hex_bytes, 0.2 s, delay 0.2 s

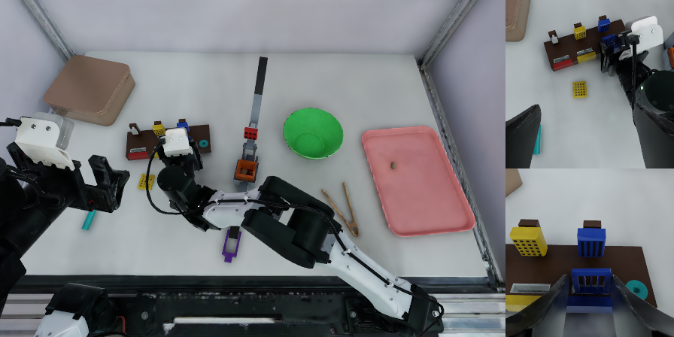R -170 661 404, -14 2 99, 99 -3 14, 35. L -263 465 229, 18 41 89, 98 -1 -20, 90. Camera 715, 1 90 44, 100 -2 0

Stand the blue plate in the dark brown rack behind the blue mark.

7FA800801800800800C18800800800800800800002
